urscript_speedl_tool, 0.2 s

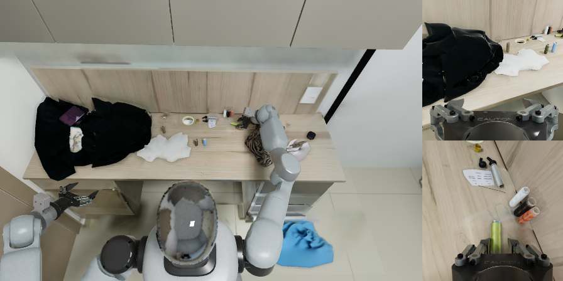R 187 1171 928, -38 81 45, 31 -34 89, 33. L -500 995 432, 27 58 77, 94 1 -34, 101. Camera 1195, 2 83 56, 100 -2 0

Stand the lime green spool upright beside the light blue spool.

speedl(in_tool([-0.005, -0.002, 0.016, -0.02, -0.04, 0.00]), a=5) # right
rq_move(191) # right
speedl(in_tool([0.000, 0.000, 0.000, 0.00, 0.00, 0.00]), a=5) # left
rq_move(0) # left
